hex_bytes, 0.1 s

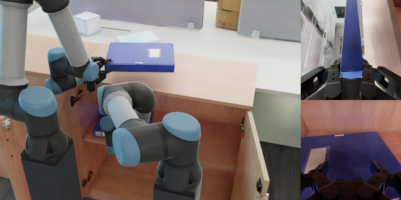R -141 1257 1682, 23 55 80, 96 -1 -27, 85. L -189 814 1514, 76 0 65, 0 100 0, 35. Camera 1336, 0 55 83, 100 0 0

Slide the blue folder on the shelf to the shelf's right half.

7EF81381D800800800000800800800800800800FFB
